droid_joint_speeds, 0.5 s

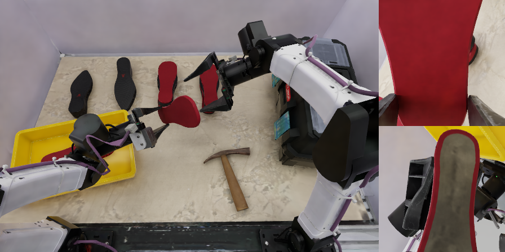R joints 17 114 100 -54 -56 61, 356 -31 235, -4 86 -51, -54 -45 -71, 90. L joints -24 83 24 57 38 40, 319 68 176, 47 -88 -4, -71 -35 -61, 49. Camera 0 -7 694, 49 -1 -87, -1 -100 0

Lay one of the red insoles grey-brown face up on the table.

[0.14, -0.07, -0.18, 0.30, 0.01, 0.28, 0.00, -0.02, 0.02, 0.02, 0.02, -0.01, 0.02, 0.90]
